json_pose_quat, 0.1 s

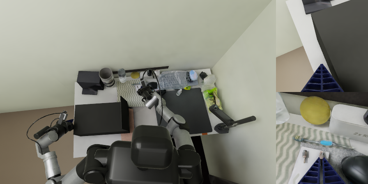R 578 25 23, 67 33 -67, 44 -90 0, 7. L 242 525 129, 62 -15 -77, -23 -97 0, 0. Camera 50 22 1359, 34 2 -94, 6 -100 0
{"right": {"position": [0.578, 0.025, 0.023], "rotation": [0.092, -0.890, -0.208, -0.396], "gripper": 0.007}, "left": {"position": [0.242, 0.525, 0.129], "rotation": [0.042, 0.934, -0.110, 0.337], "gripper": 0.000}}

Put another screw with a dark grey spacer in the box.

{"right": {"position": [0.575, 0.025, 0.035], "rotation": [0.093, -0.889, -0.208, -0.396], "gripper": 0.000}}
